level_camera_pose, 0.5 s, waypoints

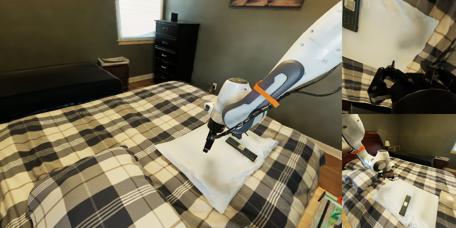R 211 533 595, -12 99 7, -38 2 -93, 88. Camera 758, 4 53 85, 100 -7 0
R553633399488599507462502407088

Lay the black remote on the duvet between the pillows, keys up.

R607638421488599512432500426088
